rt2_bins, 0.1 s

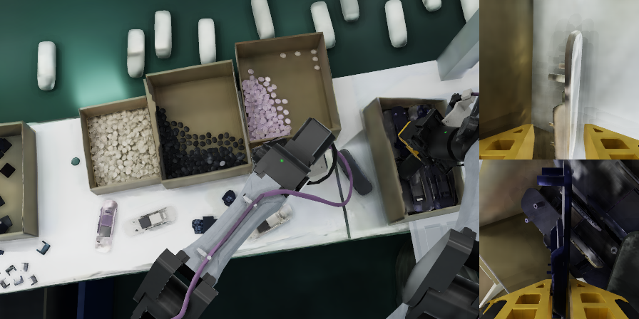R 383 -396 92, 37 33 -87, -67 -55 -49, 8. L 387 -138 33, 33 5 -94, -94 -11 -33, 30. Camera 149 -44 1107, 23 -4 -97, -15 -99 0

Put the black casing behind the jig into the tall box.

0 128 128 128 128 128 128 255 127 128 126 128 128 128 172
